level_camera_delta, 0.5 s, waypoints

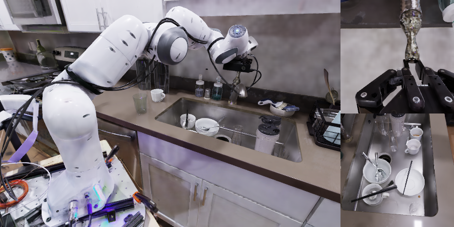R 428 230 1026, 41 60 69, -86 -1 51, 19. Camera 486, 0 47 88, 100 1 0

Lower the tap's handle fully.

R481516475499498500501
